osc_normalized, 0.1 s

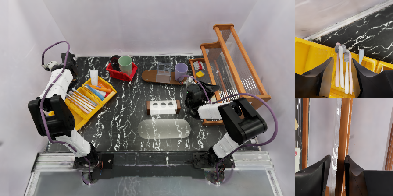R 349 -345 149, 70 -71 -11, 7 -8 99, 25. L 359 476 153, 18 71 -68, 92 -37 -14, 29. Camera -123 11 849, 51 2 -86, 0 -100 -2

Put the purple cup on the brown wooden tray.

[-0.003, 0.000, 0.000, 0.002, -0.002, -0.006, 1.00, 0.000, 0.000, 0.000, 0.000, 0.000, 0.000, 0.39]
